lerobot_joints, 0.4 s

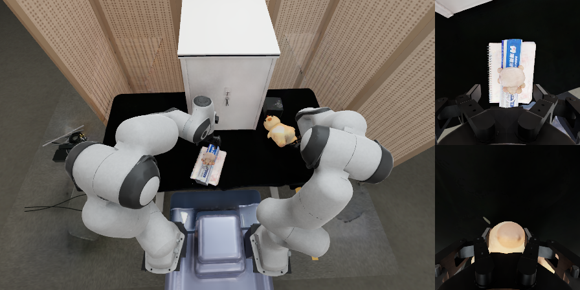R joints -32 12 10 -138 52 153 23, 496 -416 91, 33 28 -90, -67 74 -2, 50. L joints -48 -9 24 -145 3 138 -57, 407 68 175, -1 -2 -100, -23 -97 2, 85. Camera -146 19 1122, 51 -1 -86, 2 -100 2
{"right_j1.pos": -32.4, "right_j2.pos": 12.4, "right_j3.pos": 9.8, "right_j4.pos": -138.1, "right_j5.pos": 51.8, "right_j6.pos": 153.4, "right_j7.pos": 23.4, "right_grip.pos": 59, "left_j1.pos": -47.8, "left_j2.pos": -8.5, "left_j3.pos": 24.3, "left_j4.pos": -145.3, "left_j5.pos": 3.0, "left_j6.pos": 137.6, "left_j7.pos": -57.4, "left_grip.pos": 100}

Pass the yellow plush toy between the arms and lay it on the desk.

{"right_j1.pos": -35.2, "right_j2.pos": -4.2, "right_j3.pos": 7.4, "right_j4.pos": -149.8, "right_j5.pos": 48.5, "right_j6.pos": 144.2, "right_j7.pos": 19.6, "right_grip.pos": 12, "left_j1.pos": -47.3, "left_j2.pos": -13.3, "left_j3.pos": 29.0, "left_j4.pos": -143.0, "left_j5.pos": 2.3, "left_j6.pos": 126.8, "left_j7.pos": -42.3, "left_grip.pos": 100}
